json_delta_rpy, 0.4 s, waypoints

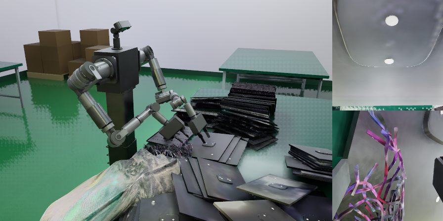R 468 -21 81, 68 26 -69, 66 18 73, 46. L 597 48 73, 55 -4 -84, 13 99 3, 80. Camera 944 -1677 905, -32 88 -34, 94 34 0

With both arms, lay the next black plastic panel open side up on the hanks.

{"right": {"position": {"x": 1.7, "y": 0.4, "z": -3.6}, "rotation": {"roll": 0.0, "pitch": 0.1, "yaw": -0.1}, "grip": 0.55}, "left": {"position": {"x": 18.3, "y": 0.7, "z": -25.7}, "rotation": {"roll": 0.0, "pitch": -1.0, "yaw": 0.0}}}
